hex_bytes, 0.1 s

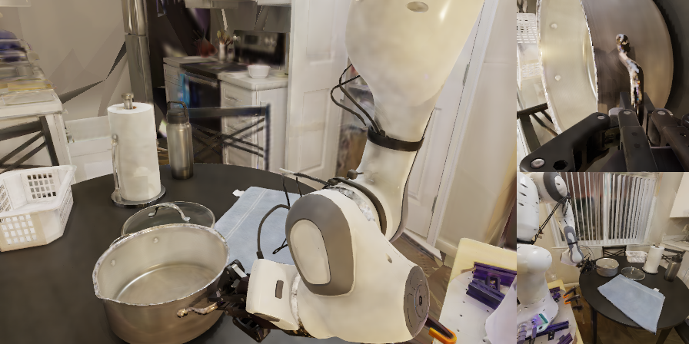R -67 444 452, -67 52 53, 40 86 -33, 11. Camera 539, 0 41 91, 100 0 0

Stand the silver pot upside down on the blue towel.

802704816800800800FF4
